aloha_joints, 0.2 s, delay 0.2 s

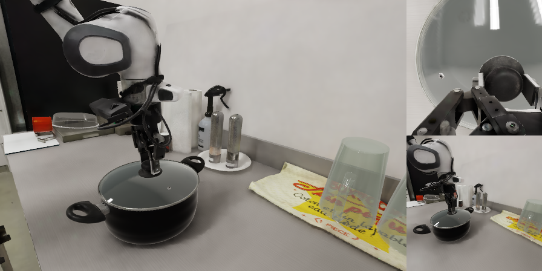R joints -14 13 -3 -133 0 149 -12, 512 -153 145, 4 -1 -100, 6 100 0, 46. Camera 257 -588 387, 67 67 -31, 71 -70 4
[-0.239, 0.223, -0.057, -2.322, -0.001, 2.603, -0.201, 0.55]

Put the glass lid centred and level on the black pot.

[-0.238, 0.211, -0.058, -2.337, -0.003, 2.614, -0.200, 1.00]
